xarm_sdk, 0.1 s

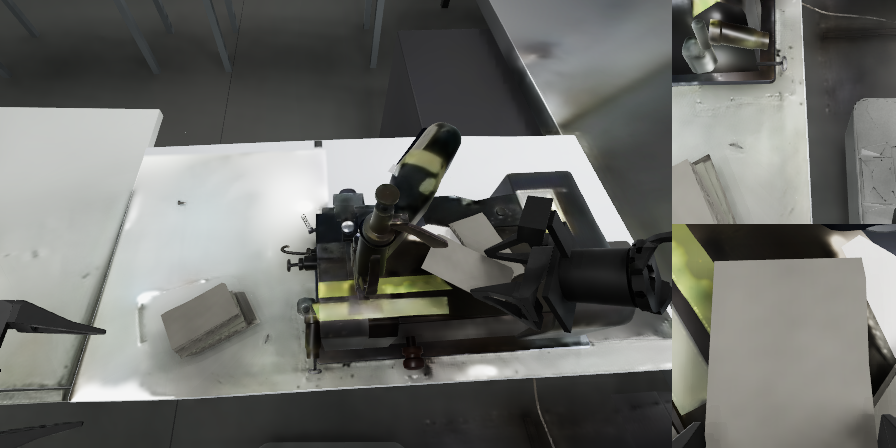R 461 -214 194, 30 59 -75, 86 -51 -6, 62. L 341 241 241, 6 -80 -59, -100 -4 -5, 80. Camera 320 -10 587, 48 -1 -88, -1 -100 1
right.set_servo_cartesian([461.0, -213.6, 193.9, -175.5, -41.3, 56.1])
right.set_gripper_position(583)
left.set_servo_cartesian([340.7, 240.7, 240.6, -175.3, -53.4, -91.4])
left.set_gripper_position(756)

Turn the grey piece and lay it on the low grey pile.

right.set_servo_cartesian([468.2, -223.2, 195.2, -173.7, -42.1, 45.4])
right.set_gripper_position(544)
left.set_gripper_position(765)
